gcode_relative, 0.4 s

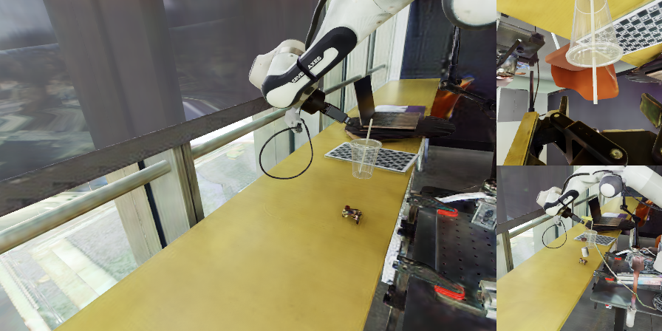R 574 -235 202, -64 -53 -55, 64 -77 -1, 88. Camera 334 585 428, 58 -71 -40, -80 -59 -9

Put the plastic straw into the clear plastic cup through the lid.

G91 G1 X0.2 Y0.7 Z0.3 A0.0 B0.0 C0.0 S87.3
